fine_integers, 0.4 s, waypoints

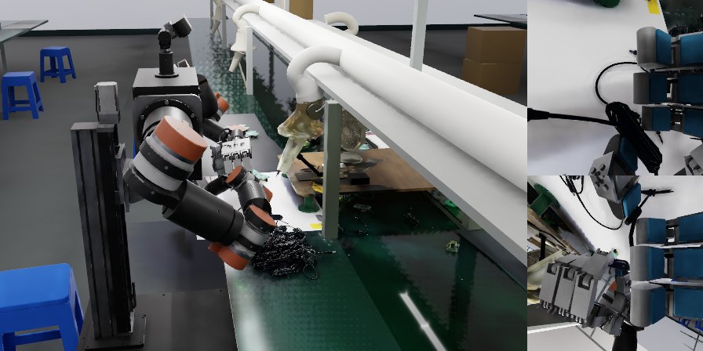R 147 63 69, 72 69 -9, 69 -72 0, 0, tips -98 -73 130, -84 -88 118, -50 -88 91, -26 -102 86. L 201 176 85, 16 -5 -99, 39 -91 11, 5, tips -99 71 132, -89 98 124, -52 94 101, -26 107 90. Camera 42 -1768 838, 13 93 -34, 99 -14 0
14677,6279,6881,-18670,-7531,-16978,0,-9826,-7313,13035,-8371,-8764,11750,-5023,-8753,9148,-2582,-10239,8574,20145,17558,8541,29819,6277,2236,507,-9906,7135,13192,-8866,9845,12441,-5189,9398,10073,-2628,10717,9038

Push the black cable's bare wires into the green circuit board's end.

14839,6589,6758,-18685,-7542,-16962,0,-9822,-7286,13044,-8368,-8758,11745,-5030,-8767,9172,-2582,-10239,8577,18884,18577,6510,29972,6141,2135,353,-9951,7155,13175,-8871,9853,12447,-5194,9408,10088,-2629,10721,9046
